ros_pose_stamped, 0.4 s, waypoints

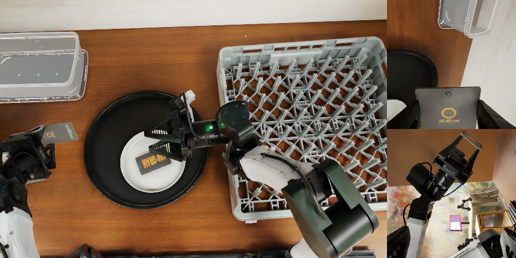R 263 89 241, -12 99 4, -8 3 -100, 78. L 292 345 206, 79 -7 -61, 61 16 78, 48. Camera 23 -7 900, 37 1 -93, -3 -100 -2
right_pose: {position: {x: 0.2631, y: 0.0890, z: 0.2412}, orientation: {x: -0.693, y: -0.015, z: 0.073, w: 0.717}}
right_gripper: {position: 0.0785}
left_pose: {position: {x: 0.2919, y: 0.3446, z: 0.2063}, orientation: {x: 0.591, y: 0.673, z: 0.263, w: 0.357}}
left_gripper: {position: 0.0485}

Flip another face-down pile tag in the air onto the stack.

right_pose: {position: {x: 0.2596, y: 0.0856, z: 0.2400}, orientation: {x: -0.689, y: -0.040, z: 0.112, w: 0.715}}
right_gripper: {position: 0.0781}
left_pose: {position: {x: 0.2597, y: 0.2336, z: 0.2376}, orientation: {x: 0.641, y: 0.479, z: 0.252, w: 0.545}}
left_gripper: {position: 0.0464}
